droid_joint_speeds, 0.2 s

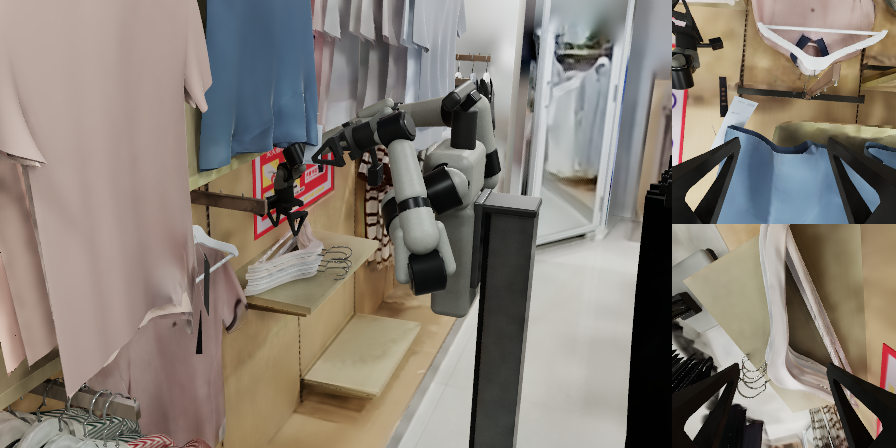R joints -78 18 -80 -63 23 57 -56, 533 -136 178, 2 -8 -100, 92 -39 5, 89. L joints 27 70 125 -142 31 -60 -88, 246 222 521, 90 -2 -43, -1 100 -8, 89. Camera -392 1670 929, 37 -87 -34, -92 -39 0

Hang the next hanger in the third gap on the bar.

[0.11, -0.21, -0.14, 0.26, -0.24, -0.03, -0.03, 0.00, 0.00, 0.00, 0.00, 0.00, 0.00, 0.00, 0.00, 0.01]
